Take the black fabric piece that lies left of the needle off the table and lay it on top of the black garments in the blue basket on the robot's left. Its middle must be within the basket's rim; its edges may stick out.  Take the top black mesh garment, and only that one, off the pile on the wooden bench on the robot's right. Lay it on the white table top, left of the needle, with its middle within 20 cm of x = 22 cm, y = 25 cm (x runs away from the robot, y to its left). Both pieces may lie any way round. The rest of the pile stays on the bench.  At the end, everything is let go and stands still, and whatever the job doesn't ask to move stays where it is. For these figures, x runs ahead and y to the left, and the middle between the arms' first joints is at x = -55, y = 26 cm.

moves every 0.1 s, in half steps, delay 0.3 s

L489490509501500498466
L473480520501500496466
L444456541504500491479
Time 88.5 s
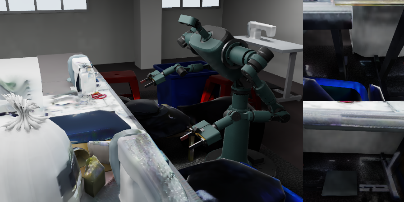C520 R482667788412538471467496594086e615644835 L540675582413536467465501594086e670659633

L422438557505500486494
L404430562505496489500
L394436562505490489500
L382446558505484489500
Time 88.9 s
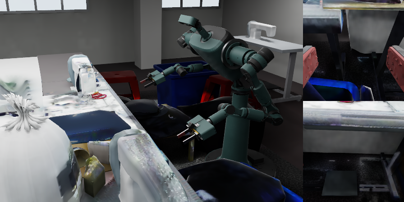C520 R482667788412538471467496594086e615644835 L532670588415543468465500594055e659663635

L377454552507482490500
L373468544506478492500
L369478539505472493500
L371486536502470494500
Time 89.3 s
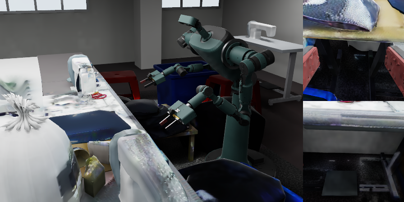C520 R482667788412538471467496594086e615644835 L511660600423553463457500590053e622667647

L372488534502472494500
L391488528501478496500
L412484523500482497500
L441488514498488499500
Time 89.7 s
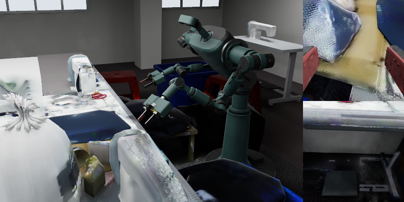C520 R482667788412538471467496594086e615644835 L485659608436559451438500579053e593655657

L460486511500494500500
L479492505
L490492503
L497494500
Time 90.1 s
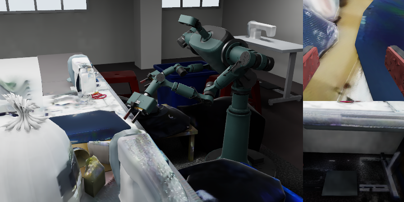C520 R482667788412538471467496594086e615644835 L470659612445562444429500570053e578644658

L497494500
L496496502
L496496502
hold
L491512496501498498490
L481528492503496495490
L476540485505494493495
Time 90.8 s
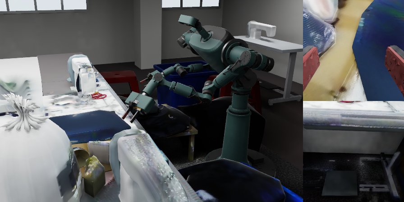C520 R482667788412538471467496594086e615644835 L468658612445562444428500570053e575642657

L471548482506494495500
L476548485505496496500
L484542491502498497500
L491534496
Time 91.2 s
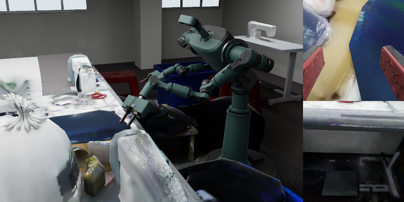C520 R482667788412538471467496594086e615644835 L464665611449565444426501567045e572639654

L493528495
L497520498
L497510500
L500506500
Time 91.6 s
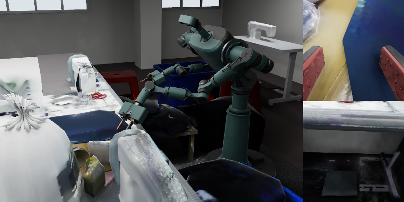C520 R482667788412538471467496594086e615644835 L461673609451567444425501566045e569638650

hold
hold
hold
L500504500500500500460
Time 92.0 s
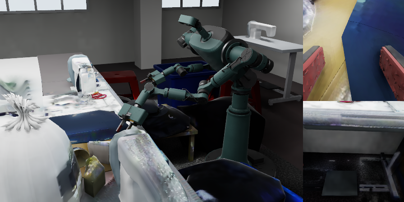C520 R482667788412538471467496594086e615644835 L461675609451567444425500566044e569638649

L500506500500500500460
L500506500500500500471
L499506502500500500488
L500504500500500500490
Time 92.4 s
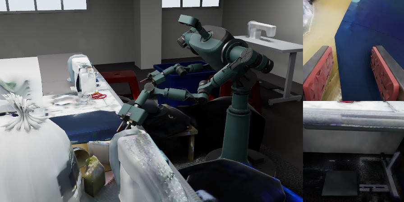C520 R482667788412538471467496594086e615644835 L460675609451567444425500566022e569638649

L500502500500500500490
L502502501501500498490
hold
L508486506498502503490
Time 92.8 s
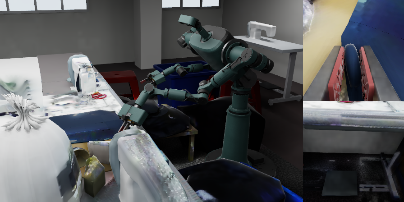C520 R482667788412538471467496594086e615644835 L460675609451566444425500566011e569639649

L517470510494504505490
L540442519490512510490
L557412526487518515490
L586424534487522518490
L603438539487526518490
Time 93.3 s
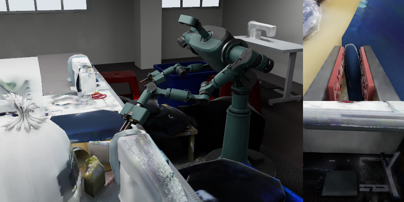C520 R482667788412538471467496594086e615644835 L464671610448564443427500568011e574642652

L619474541491528516491
L625496538495530514491
L631516537497532510491
L630522539497532510491
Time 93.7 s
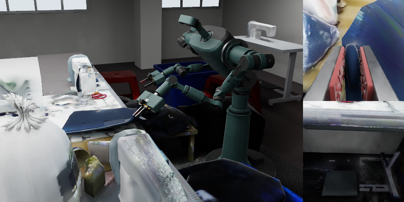C520 R482667788412538471467496594086e615644835 L481654617430550449440499580010e596654660

L628526538496532509491
L628524538496534509492
L631522537496534509492
L631522537496534509492
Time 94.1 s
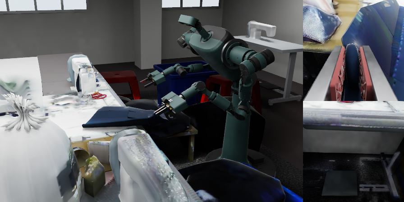C520 R482667788412538471467496594086e615644835 L508655624416541465460497592010e631664655

L631522530497532508492e696412429
L634520522497532508492e685378438
L634514498498530506492
L632512477496528502492
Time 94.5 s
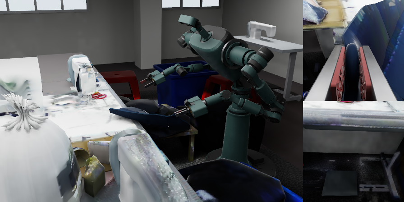C520 R482667788412538471467496594086e615644835 L534659631406533486484497599009e671658639

L616504448497524498492
L605500422498518496492
L581490403499510494492
L565488389499504492492
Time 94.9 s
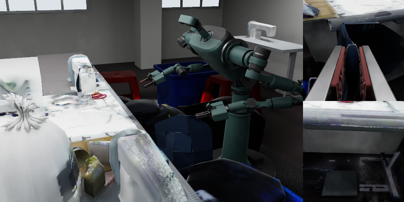C520 R482667788412538471467496594086e615644835 L561660628404528505505500600009e701629628

L552486382499502492492
L544484377497500490492
L541484377497500490492e500444438
L543484378500500490492
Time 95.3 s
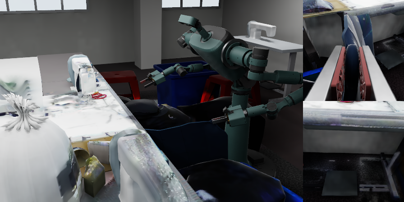C520 R482667788412538471467496594086e615644835 L577658606406532510511500599009e710608620

L541492377500500490492
L538500378498500489492
L537516379498498489492
L539530380498496489492
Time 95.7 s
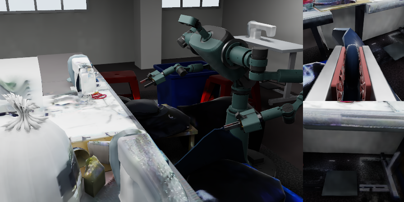C520 R482667788412538471467496594086e615644835 L586655580408539510511500599009e709597608

L535546385499496487492
L532558390499496487492
L528574399499494487492
L523584406499494487492
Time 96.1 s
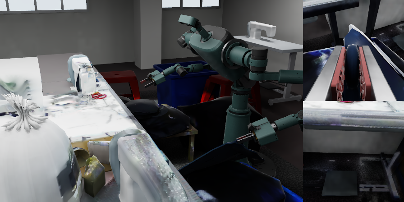C520 R482667788412538471467496594086e615644835 L595660554412547507508500600009e706594596

L519594415499494487492
L517602421499492487492
L515602424501492488492
L512600428501492488492
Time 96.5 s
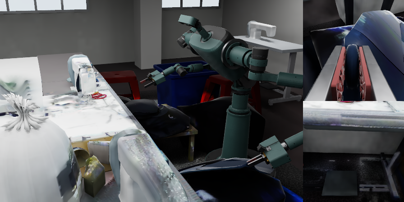C520 R482667788412538471467496594086e615644835 L601677533417556503503500600009e698600583

L511590437500492490492
L506578443499494492492
L505560455500496493492
L502546462501496496492
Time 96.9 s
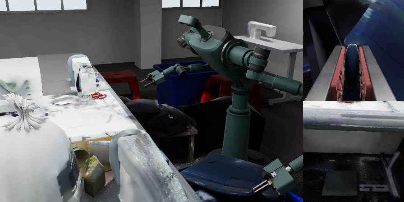C520 R482667788412538471467496594086e615644835 L606699517423563498497500600009e688609572

L500530476
L498516486501498498492
L497506493
hold
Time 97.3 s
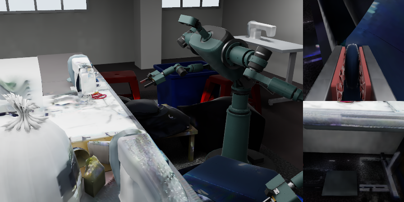C520 R482667788412538471467496594086e615644835 L608711508426567495494500600009e680616566

hold
hold
L502500501500500500540
L500498500500500500540
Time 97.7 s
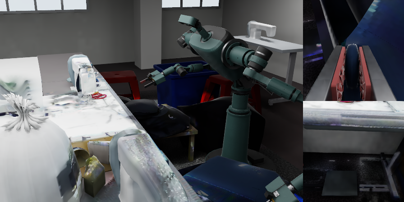C520 R482667788412538471467496594086e615644835 L607713507426568495494500600009e678617565

L500492500500500500532
L502486501500500500514
L503466502
L506450502
